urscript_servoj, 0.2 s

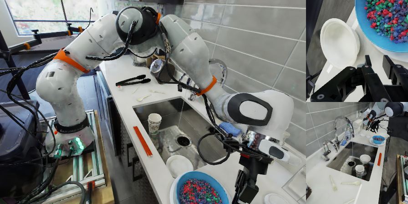R joints -5 51 -44 -87 -3 119 15, 437 -521 290, -48 -36 -80, 63 49 -60, 26. Camera 105 -601 774, 35 76 -55, 92 -39 5
servoj([-0.0959, 0.8957, -0.7612, -1.5251, -0.0588, 2.0851, 0.2533])
rq_move(179)

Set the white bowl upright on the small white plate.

servoj([-0.2266, 1.0411, -0.7509, -1.2517, -0.0110, 1.9068, 0.3031])
rq_move(181)
